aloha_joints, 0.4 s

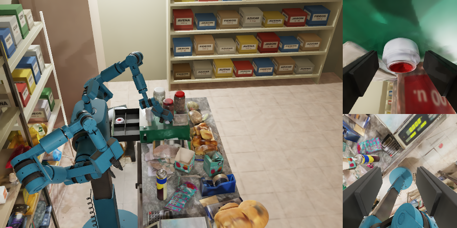R joints 103 49 115 104 142 -92 -108, 183 -494 459, 28 1 -96, -67 -72 -20, 42. L joints 147 -97 -112 -101 -100 45 39, 481 304 147, 32 41 -85, -79 61 0, 58. Camera 341 -1552 1530, 8 81 -58, 100 -9 0
[2.558, -1.697, -1.963, -1.760, -1.737, 0.782, 0.688, 0.81, 1.794, 0.856, 2.003, 1.810, 2.481, -1.606, -1.894, 0.59]

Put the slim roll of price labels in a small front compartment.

[2.563, -1.699, -1.960, -1.759, -1.733, 0.777, 0.683, 0.78, 1.794, 0.856, 2.003, 1.810, 2.481, -1.606, -1.894, 0.59]
